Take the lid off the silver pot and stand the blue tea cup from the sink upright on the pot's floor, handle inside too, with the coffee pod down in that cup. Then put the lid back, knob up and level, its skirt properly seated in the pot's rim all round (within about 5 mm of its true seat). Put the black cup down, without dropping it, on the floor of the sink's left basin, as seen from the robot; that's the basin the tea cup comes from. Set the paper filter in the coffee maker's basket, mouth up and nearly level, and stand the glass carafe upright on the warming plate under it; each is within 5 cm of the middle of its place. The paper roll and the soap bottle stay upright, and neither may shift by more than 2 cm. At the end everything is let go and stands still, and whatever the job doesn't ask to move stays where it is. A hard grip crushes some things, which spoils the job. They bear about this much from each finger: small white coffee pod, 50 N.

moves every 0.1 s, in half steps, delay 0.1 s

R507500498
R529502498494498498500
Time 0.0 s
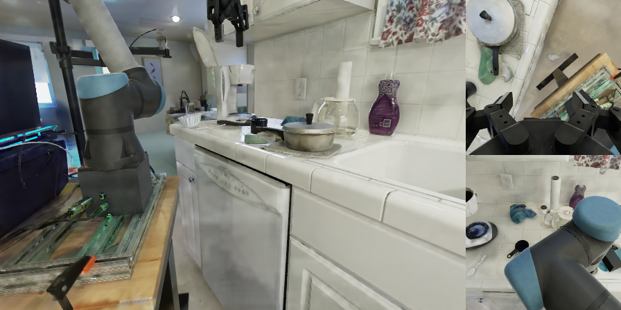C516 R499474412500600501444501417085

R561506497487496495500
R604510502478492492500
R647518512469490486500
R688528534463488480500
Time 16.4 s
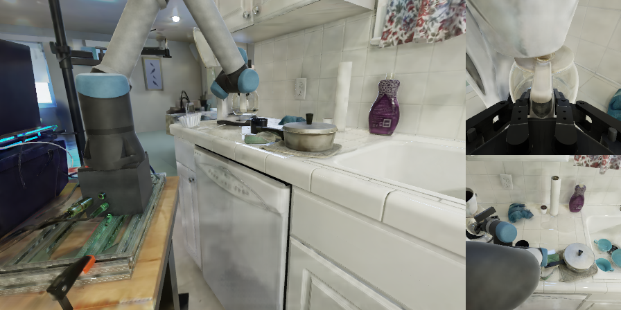C516 R513506549512548587599500486028

R489504502497502501527
R491504501497500501527
R491504501497500501521
R494502500497500501506
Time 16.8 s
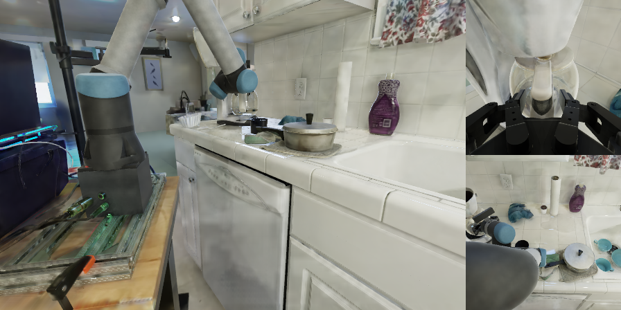C516 R512507550512549586599500486055

R494502500
R496500500
hold
hold
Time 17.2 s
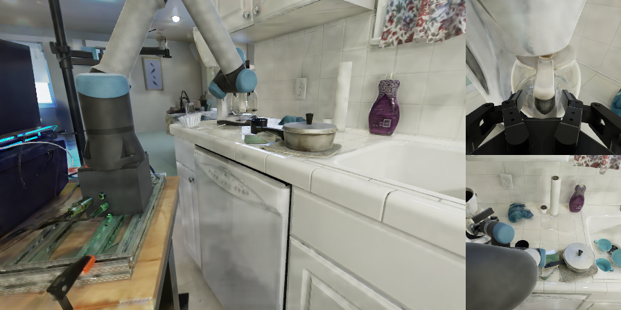C516 R511507550512550586599500486055

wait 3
R497474473
R494448449
R479418418502500501491
R466394396502500501491
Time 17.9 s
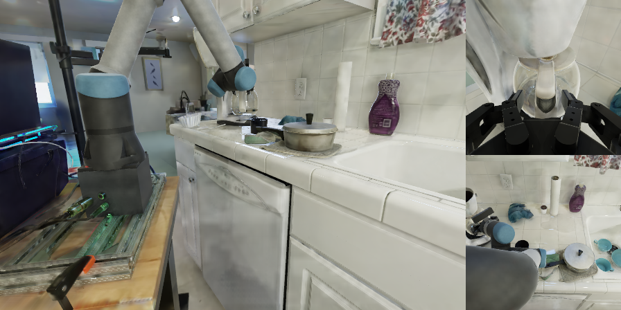C516 R510502545512550586599500486055

R450382383500500500481
R439374377500500500481
R448404404500500500489
R463436433500500500490
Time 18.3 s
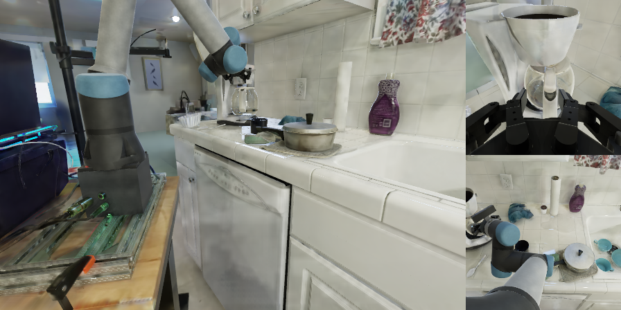C516 R504488532512550586599500486037

R478466462
R490484481
R497494490
R500498496
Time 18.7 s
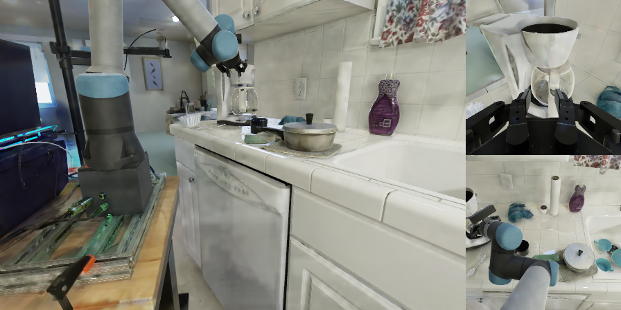C516 R502485528512550586599500486036

hold
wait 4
R499506504499502504500
R491516512495504513500
R478534524488510527500
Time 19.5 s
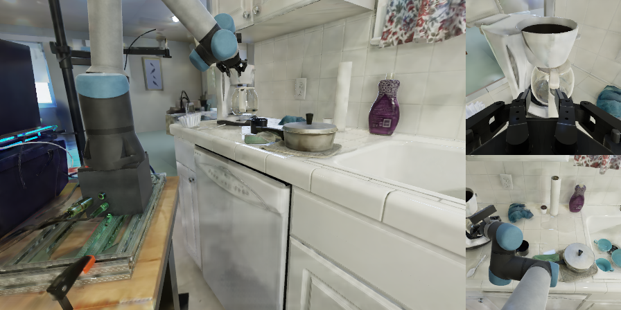C516 R502485528512550586599501486036

R458556538480514544500
R437580549470522559500
R415600556459528570500
R394614557448534577500
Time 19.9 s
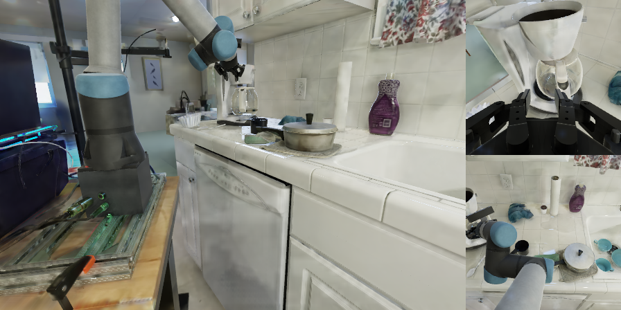C516 R495493533506561579595521476036

R374624551438538580500
R358626539429544576500
R345624526423546570500
R340618511421546558500
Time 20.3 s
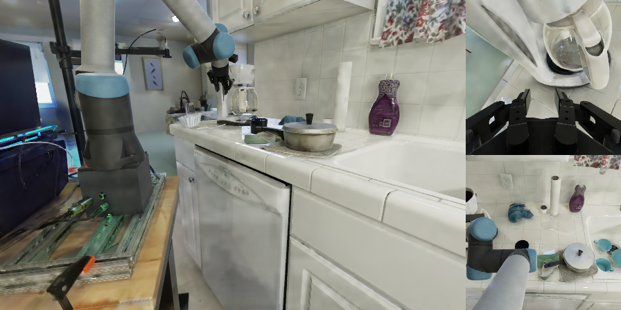C516 R482506538496578562581539456036

R344606495421546547500
R354590484425542536500
R372574478433538526500
R394556476443530515500
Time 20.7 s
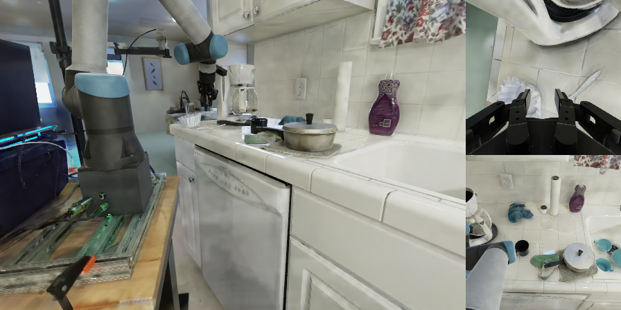C516 R464519538488592536562535430036

R422538480458522510500
R450524486473514505500
R471514491484508503500
R484508496491504501500
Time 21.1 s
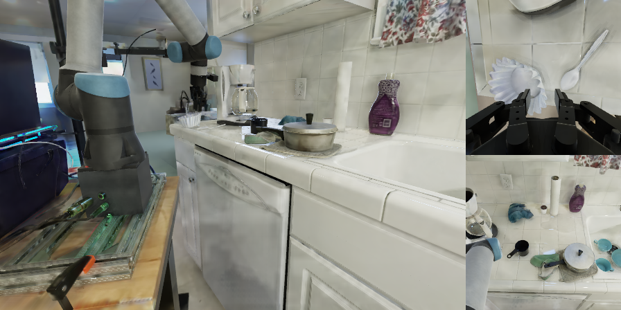C516 R455523535486597521555525420036

R492504499
R496502500
hold
hold
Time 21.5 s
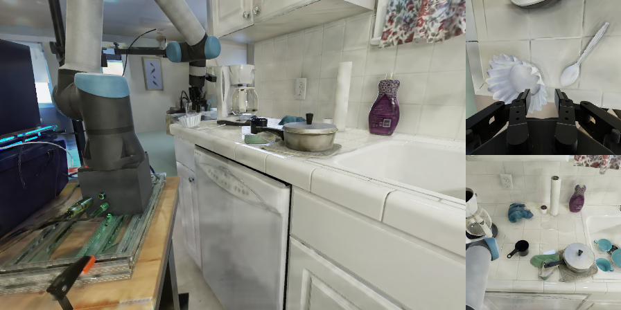C516 R454524535486597519554524419036

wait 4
R499512502
R497524501
R497536501
R496544500
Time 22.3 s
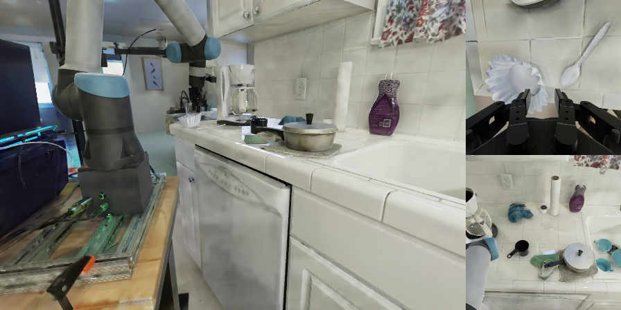C516 R454526536486597520554524419036

R494544500
R493546502
R492546504
R492538504
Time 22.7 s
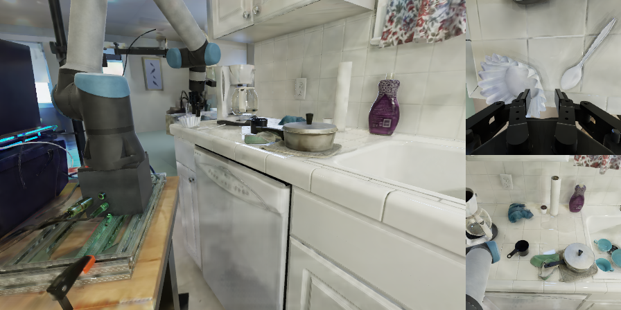C516 R453531536486597520554524419036

R492532504
R494526504
R495518502500500500464
R496512500500500500464
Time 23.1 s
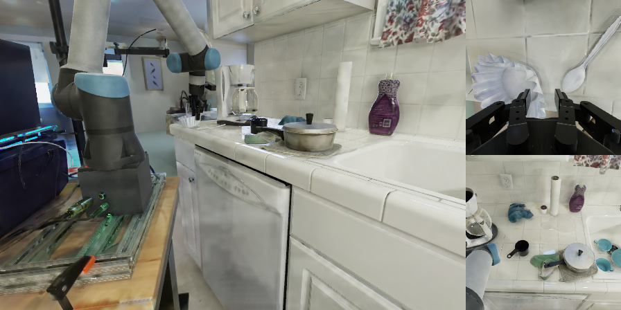C516 R453534537486597520554524419036

R496508499500500500464
R498506499
R499504497500500500478
R499502497500500500492
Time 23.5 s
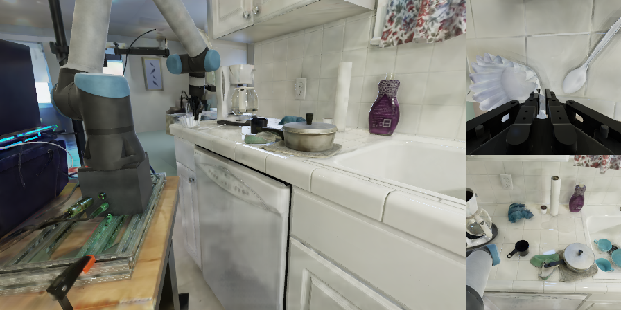C516 R453535537486597520554524419002

hold
hold
hold
hold
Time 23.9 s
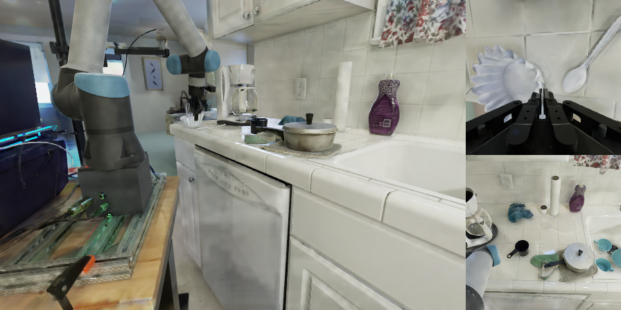C516 R452535536486597520554524419003

hold
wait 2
R514466490
R527432478500502500497
R549398461504514501497
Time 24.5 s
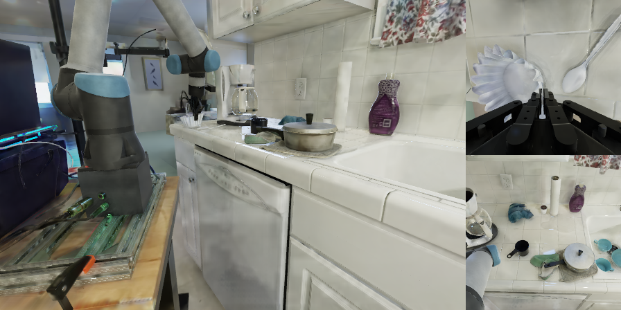C516 R453533536486597519554524419003

R568372449506526500497
R579370442510542502497
R585374438512552502497
R586384436514560503497
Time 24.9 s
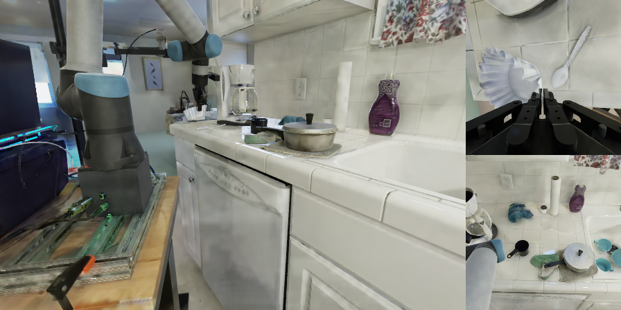C516 R462517529489596525542527413003

R586392436514564503497
R586396436515564501497
R586398436515566501497
R586400436515566501497
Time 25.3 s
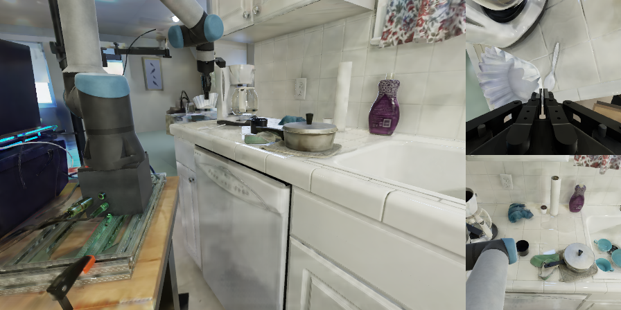C516 R472506522495595531520532407003

R586400436514566503497
R582400439514566503497
R581400443514566503497
R571396458515566501497
